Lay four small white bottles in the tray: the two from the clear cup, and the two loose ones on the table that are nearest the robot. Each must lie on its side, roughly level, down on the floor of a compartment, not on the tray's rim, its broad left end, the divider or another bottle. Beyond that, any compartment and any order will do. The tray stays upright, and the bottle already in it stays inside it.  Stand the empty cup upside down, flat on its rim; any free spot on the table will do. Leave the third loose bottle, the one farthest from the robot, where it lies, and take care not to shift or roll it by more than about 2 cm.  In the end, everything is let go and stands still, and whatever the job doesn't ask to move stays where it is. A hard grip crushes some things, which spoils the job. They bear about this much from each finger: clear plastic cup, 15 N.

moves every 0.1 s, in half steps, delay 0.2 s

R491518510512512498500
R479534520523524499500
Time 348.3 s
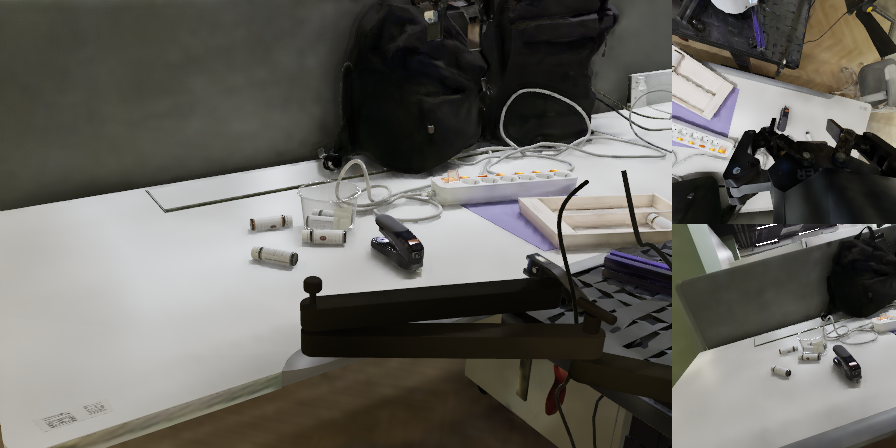C523 R542539488497595469425478438089e631435437

R471550527533532497492
R471560527539536495492
R471562527540538495489
R472562529540540495500
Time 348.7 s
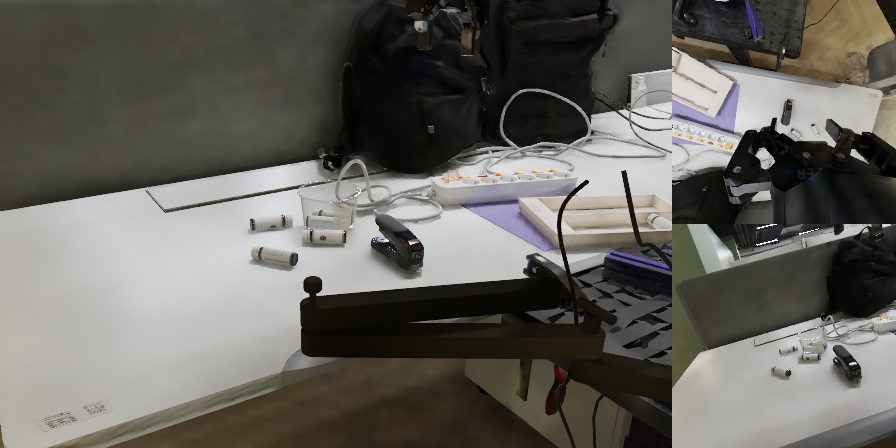C523 R538545492495598482417486446081e630435437

R472560531539542497492
R472560535539542497500
R472560537539542497492
R471560538539540497500
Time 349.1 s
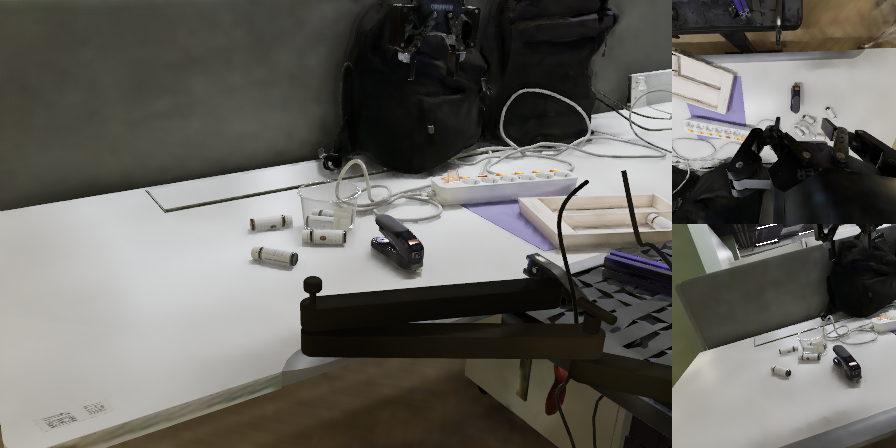C523 R533553496496600503408498462072e626435438

R468560536538540500492
R465560535538540500500
R462558536537542502492
R455556536537542502500
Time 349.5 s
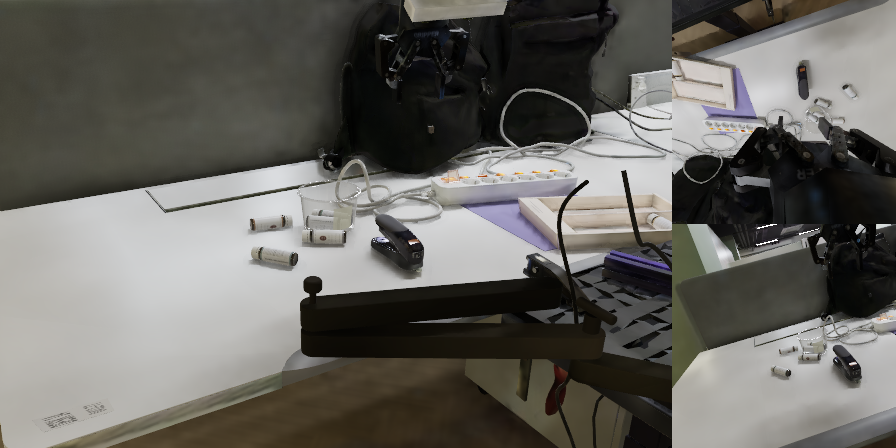C523 R530562501502597524402507481063e620437443

R452556538535540503492
R452558538536542500500
R453558537535542498492
R452556538537542498500
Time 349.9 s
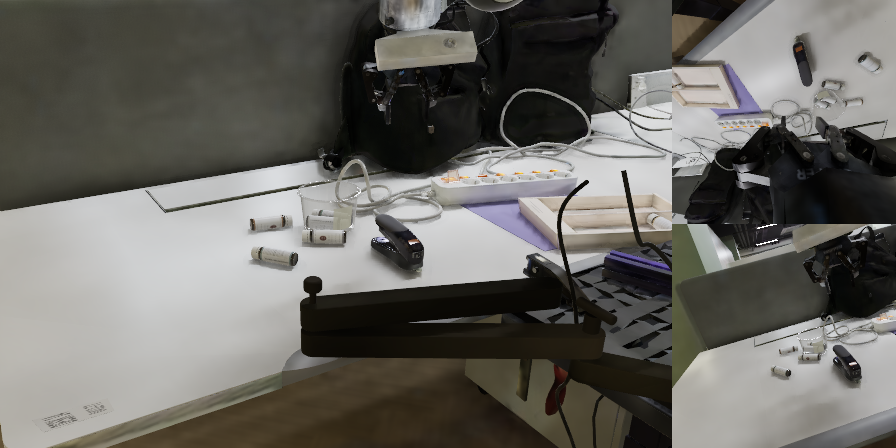C523 R526570505508591541400508502054e611440451

R452558540539542497493
R453558541539542497500
R453560543539542497493
R453560543539542497500
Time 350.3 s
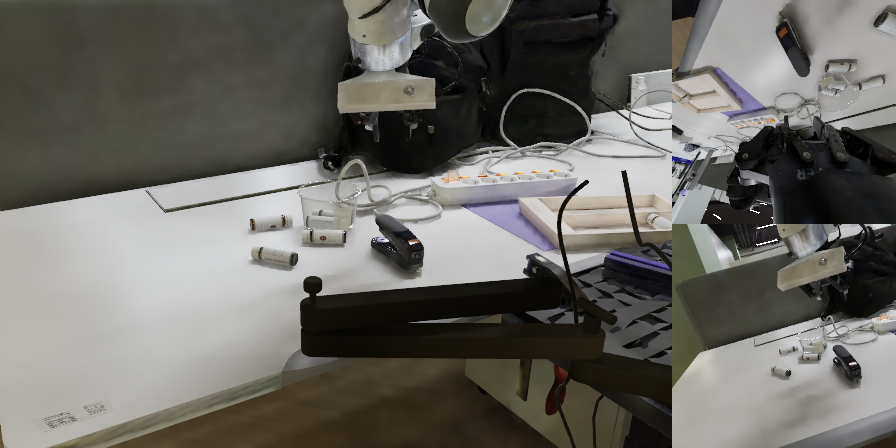C523 R521578509519581555403507524046e598448458

R454560545541540497492
R452560544541540497500
R455558541539538497492
R458552538535534497500
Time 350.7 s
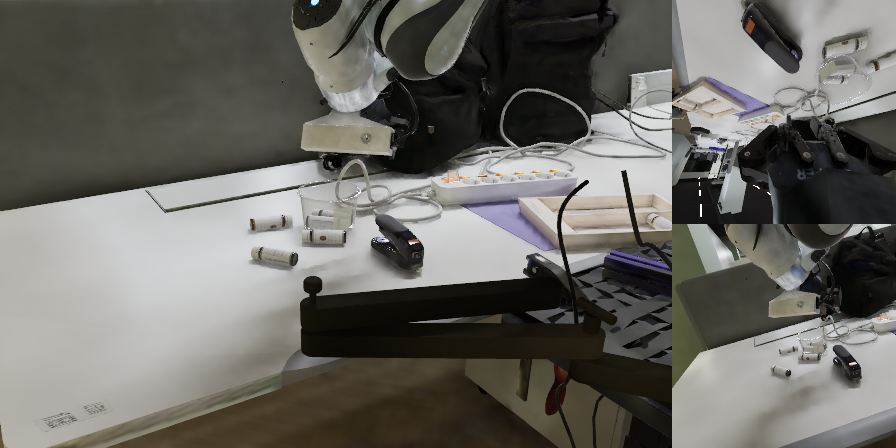C523 R517586514533570564410503544037e584460462

R463544534531530498500
R469528527523520499500
R474520524518516498500
R479514520516514499500
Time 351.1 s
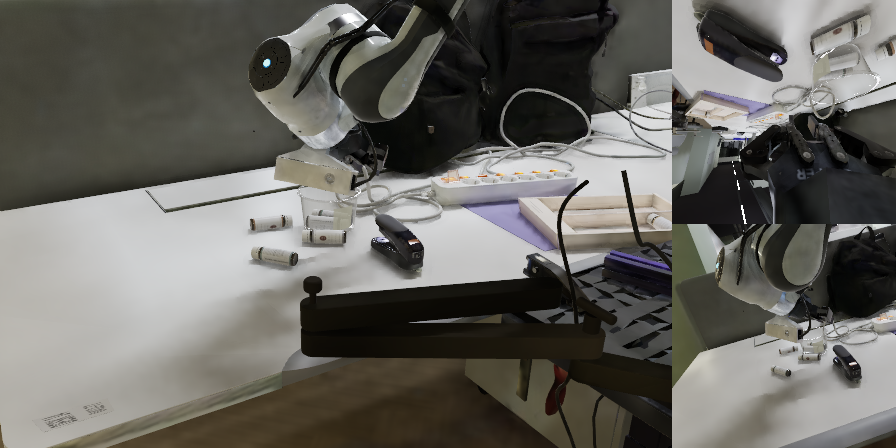C523 R512593517544560567418496557033e573473463

R483510518516514499500
R484512516516514499500
R486512513514514497500
R485514511514514497500
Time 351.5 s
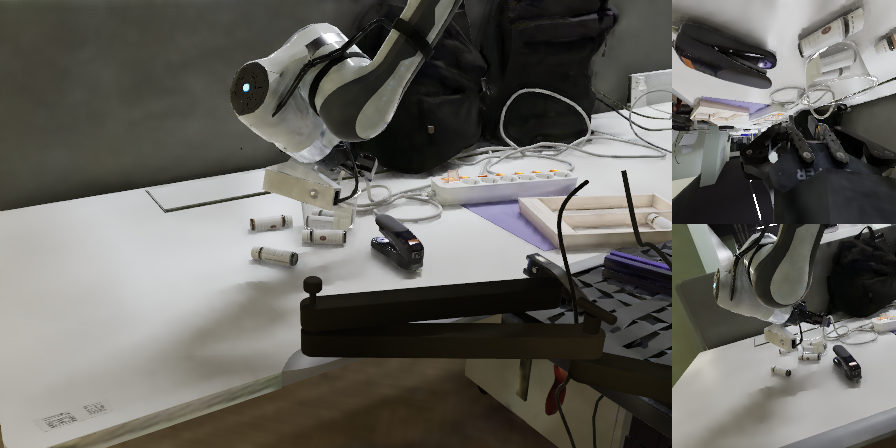C523 R510596520548555569421493561033e568480462

R489512510512514498500e471550476
R492510507508510499500e478536478
R494504502506508500500
R496500499504506499500
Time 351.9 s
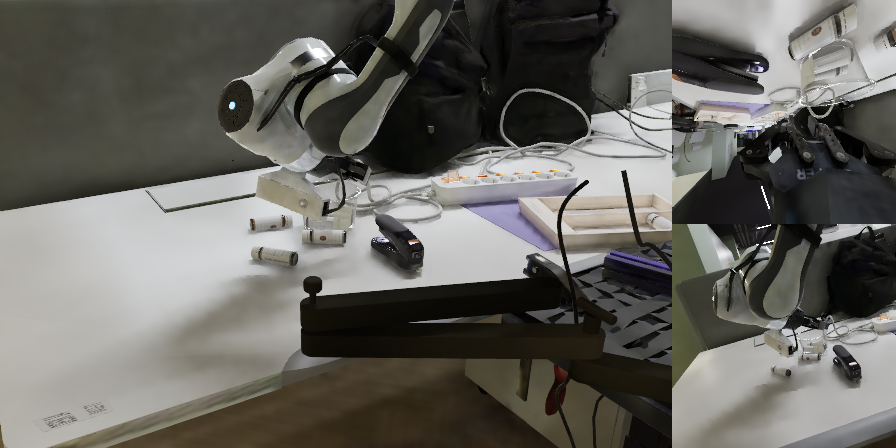C523 R509598522551551569424490564033e565486461

hold
R502496499
R504496499
R502498499
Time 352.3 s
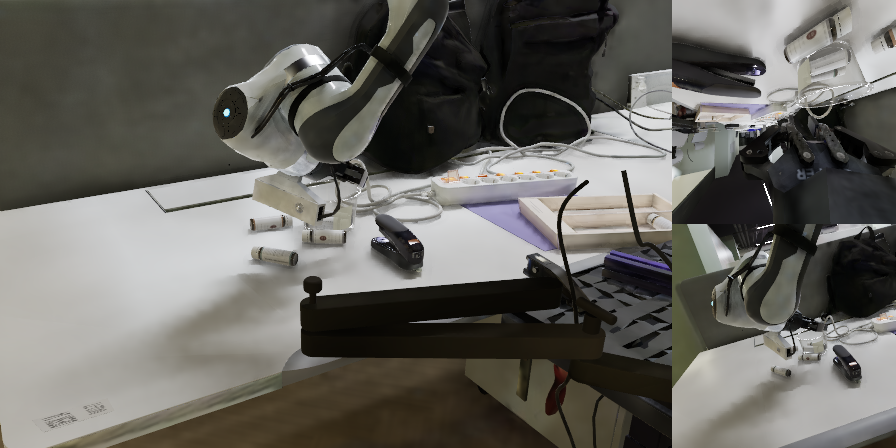C523 R508598522552550569424489564033e564488459

R501498497
hold
hold
hold
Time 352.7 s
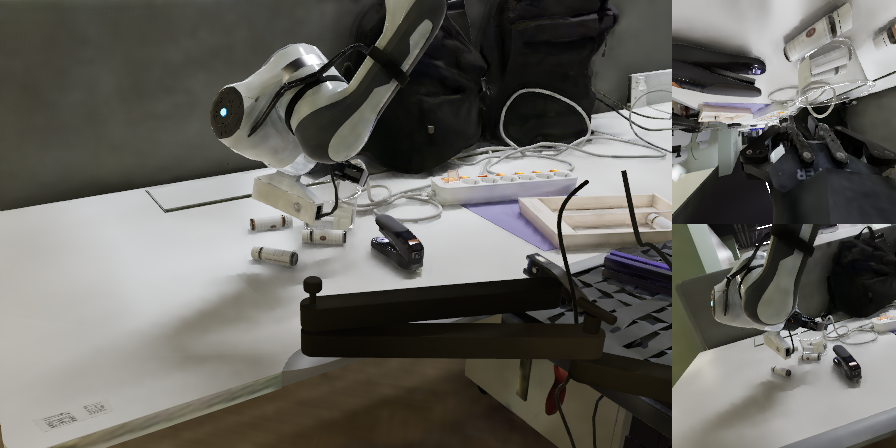C523 R508598521553549569426489566033e564488459

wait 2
R501518504
R499532504
R500542506
R498536505
R494534506
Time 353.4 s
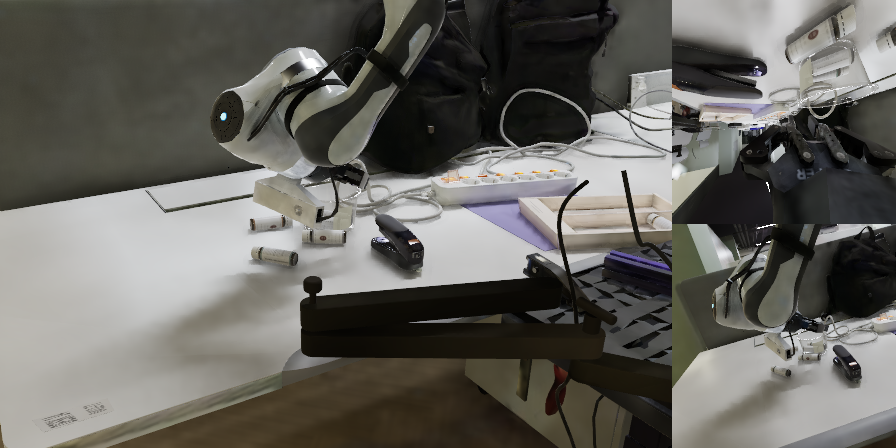C523 R509600521554549568426490566033e563490459

R491528505
R489526506e492514488
R489526506e493514486
R489526504
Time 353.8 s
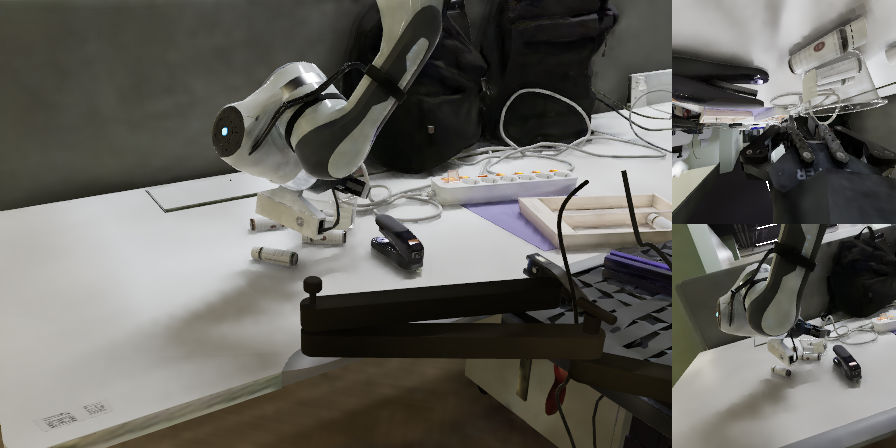C523 R510604522555548568426490567033e562494459

R489528504
R491528503498496505500
R491522505498498505500
R493516504
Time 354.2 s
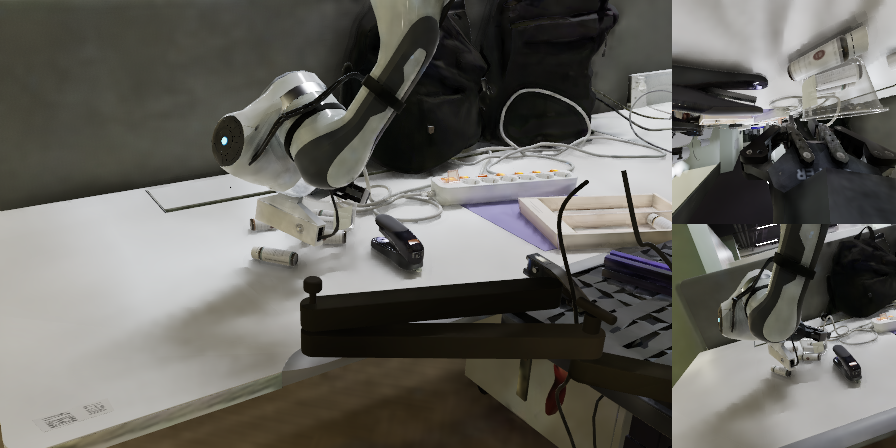C523 R509607522555548569426490566033e561496458

R491512503
R492510503
R492510503
R494510502
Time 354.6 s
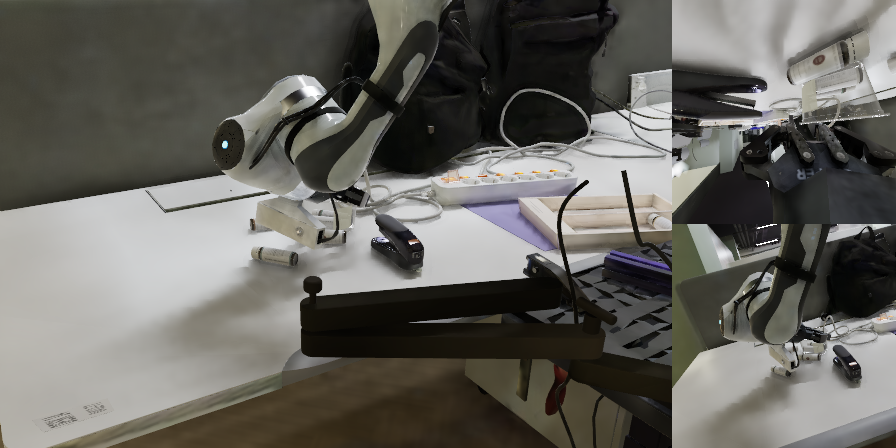C523 R509607523555548569426490566033e561496458

R496510501
R498506501
R500504500
hold
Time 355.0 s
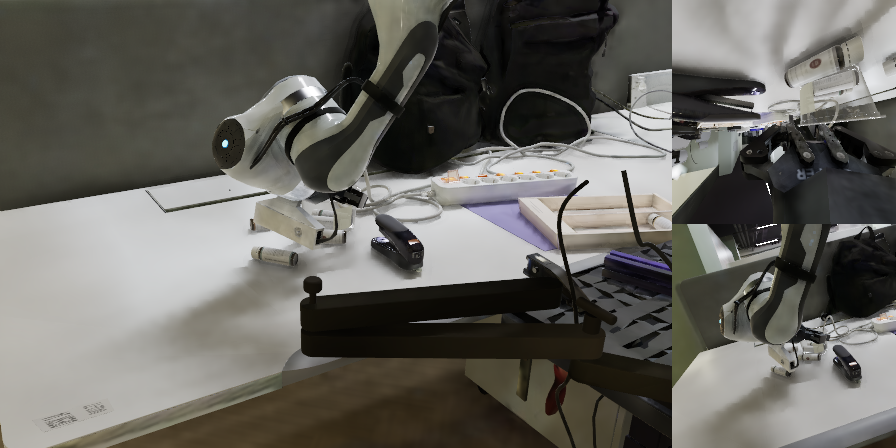C523 R508608523554549569426489566033e561497458

hold
R502500499500500500468
R502500499500500500468
R502500499500500500471
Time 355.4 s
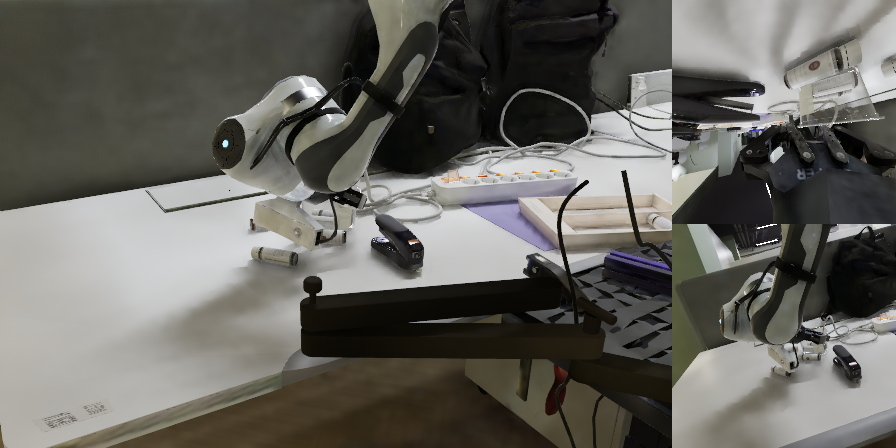C523 R508609523553549569425489566030e561497458

R502500499500500500480
R502500499500500500490
R502500499500500500493
R502500499500500500494
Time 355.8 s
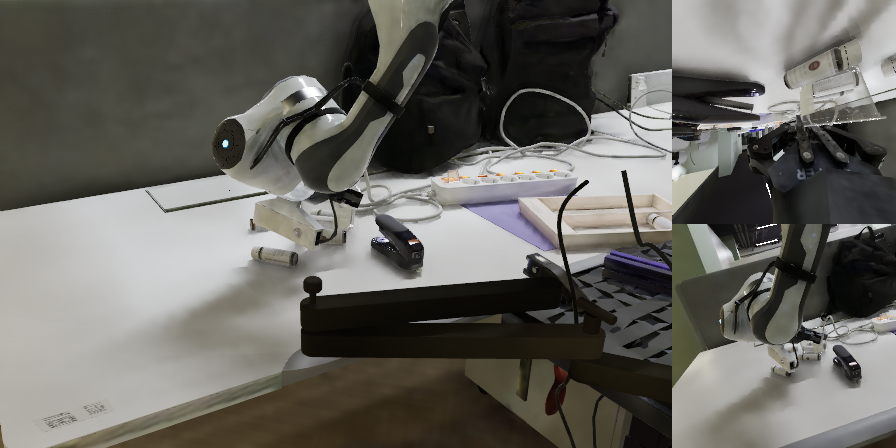C523 R508609523553549569426489566007e561497458

R502500499500500500494
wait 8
R502454499
R502408499
R513376500
R525354498
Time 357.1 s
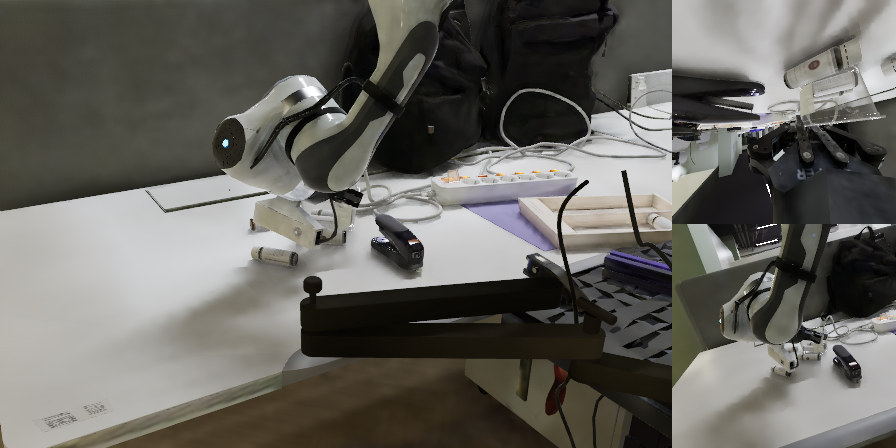C523 R508607523553550569426488566006e562494458

R553368495489496498494
R580392492480494496494e575354491
R575426489480494496494e565382493
R583454491477492500495
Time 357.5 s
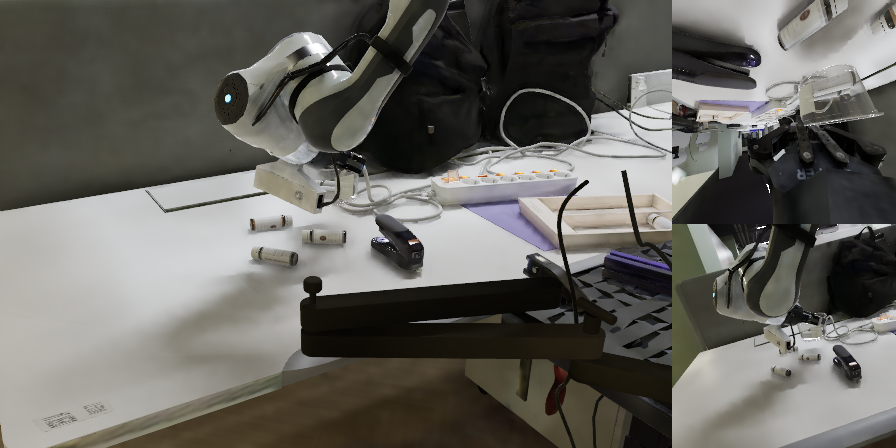C523 R511591524552552568426489566006e567481458

R590470492477490500495
R599480494475488500495
R604482496473488501495
R606480495472488503495
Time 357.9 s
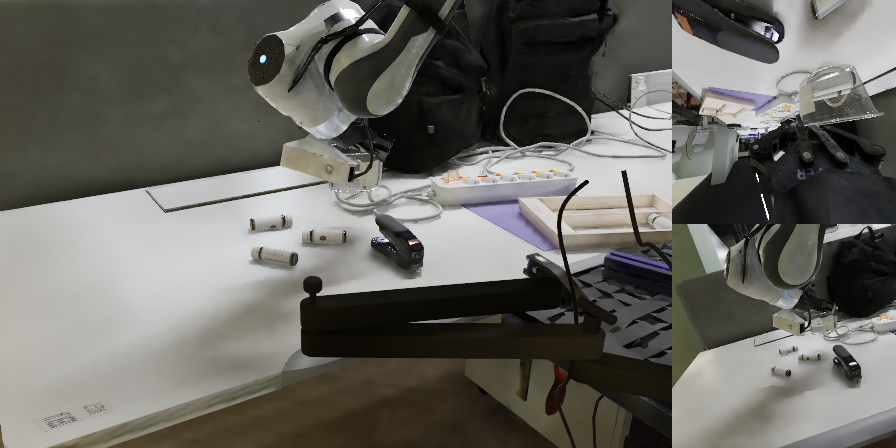C523 R523589523550559563424496565006e575468459

R604478494472488503495
R576474493480490503495
R573476492480490503495
R574478494478488503495
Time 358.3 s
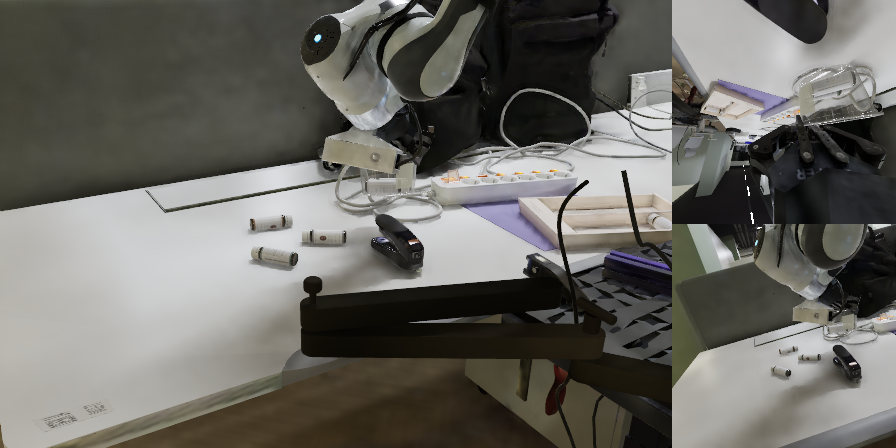C523 R537590523548566558422502562006e584459460

R583482495475488502495
R563478500482490502495
R566478503480490503495
R568478502480488503495
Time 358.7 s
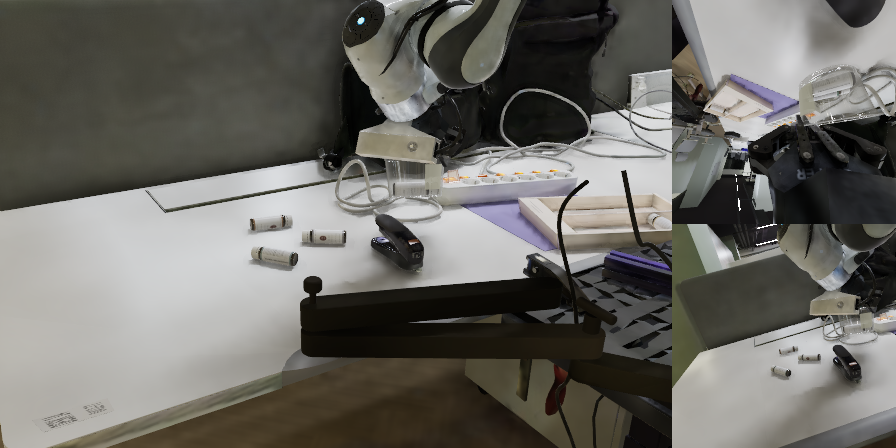C523 R550591522545573551420508559006e593452460

R581480502476488504495
R563478504482490504495
R565478505480490505495
R567478505480488505495
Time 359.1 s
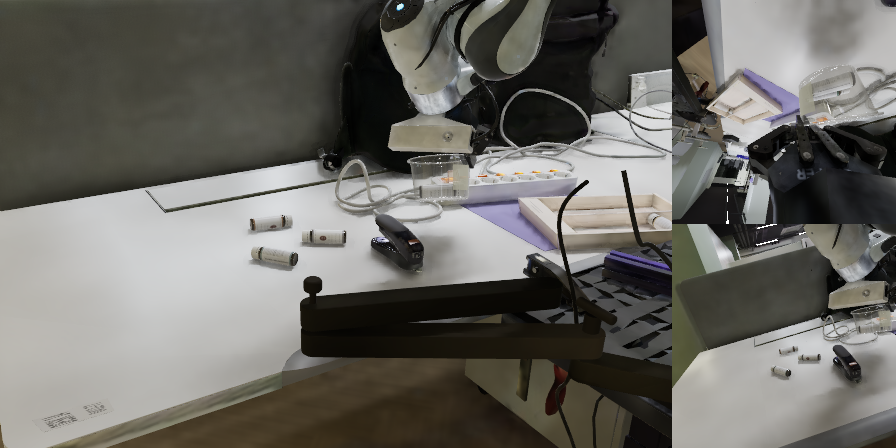C523 R562591521542579544418513556006e601447460

R578482505476488504495
R560480507482490504495
R564478508482490504495
R566480507480488505495
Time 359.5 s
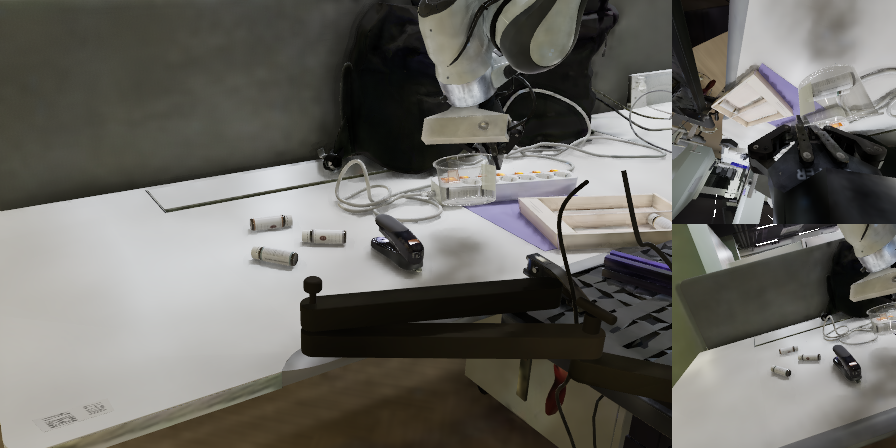C523 R572592520540583538416517552006e607444459

R577482508478488503495
R558480510482490504495
R561480513482490504495
R565482512480488505495
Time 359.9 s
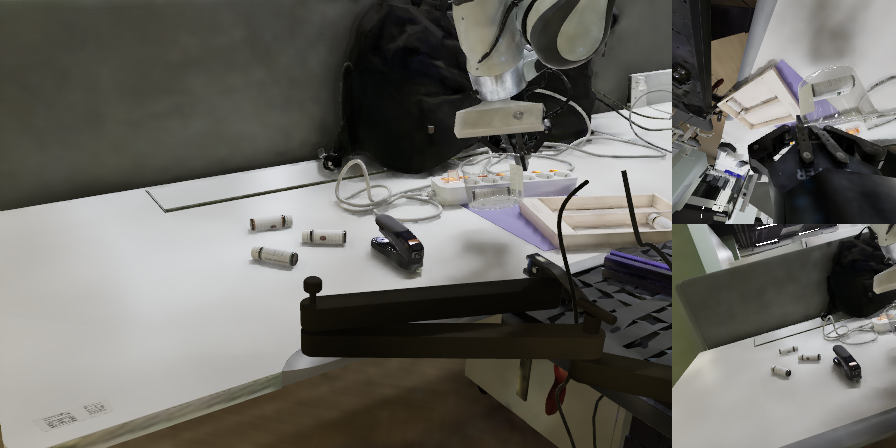C523 R585593520538588529414522547006e614441458

R578484511479488505495
R560482514485490505495
R564482514483490506495
R566482513483488506495
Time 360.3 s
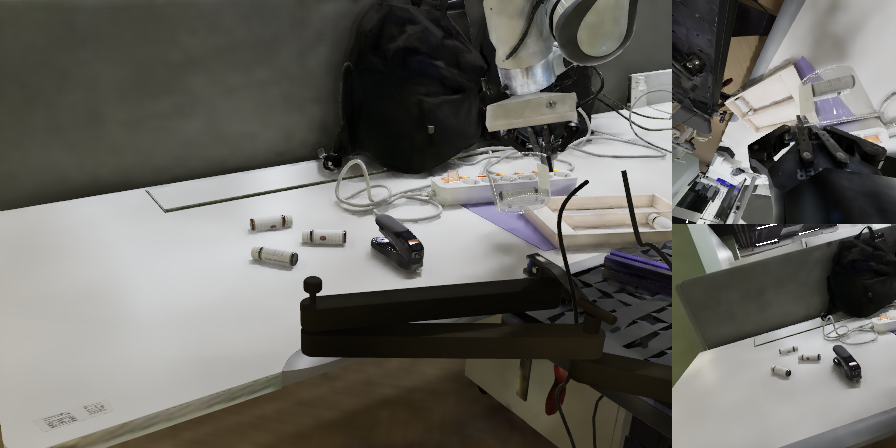C523 R596593519536591521413525542006e620439458

R579484513479488505495
R560484515485490505495
R563484517483488506495
R567486517483488506495
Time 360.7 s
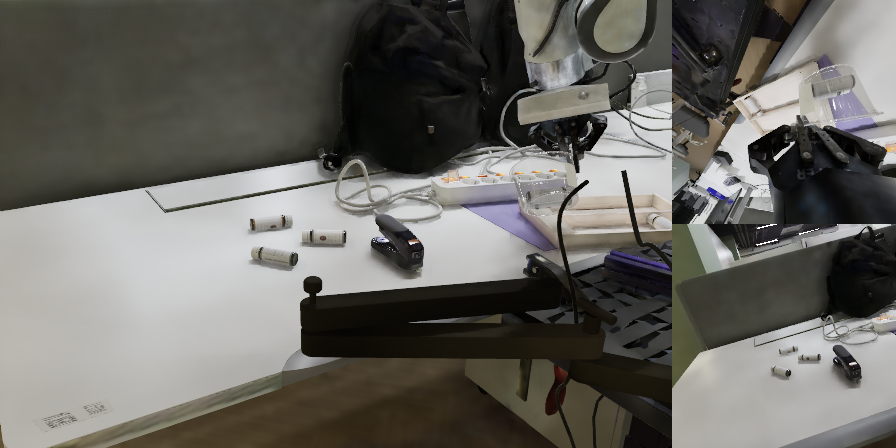C523 R607594519534593513411528537006e625438457

R580486517479486505495
R561486519485490505495
R565486518485488505495
R570488519483488506495
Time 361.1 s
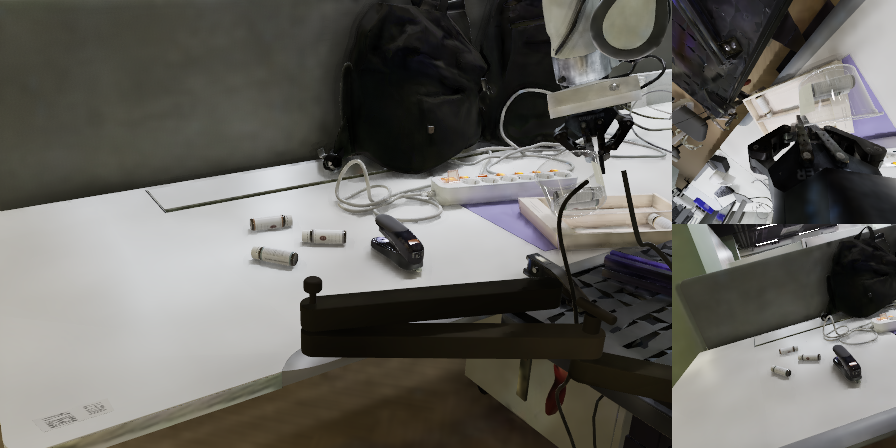C523 R618594518532595504410530531006e628437457

R578488518480488505495
R566488520485490505495
R560488520486490503495
R553488518488490502495
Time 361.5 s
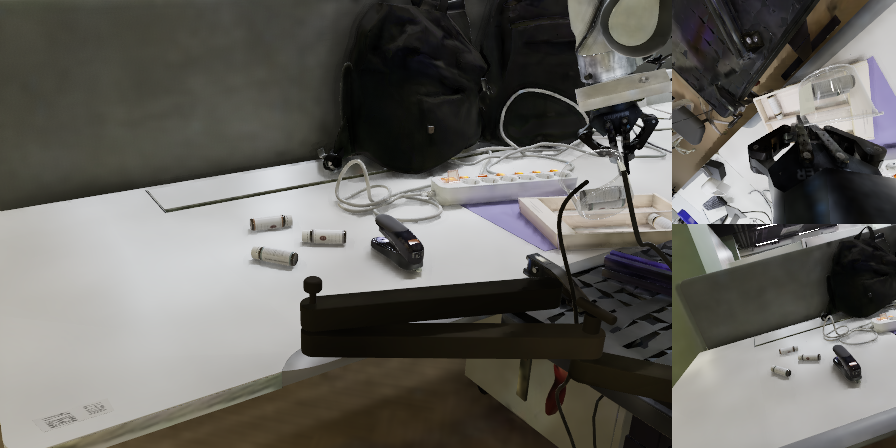C523 R629595518530595496408530526006e631437458

R548488517488490502495
R546490516489492499495
R542490517489492499495
R536490517491494499495
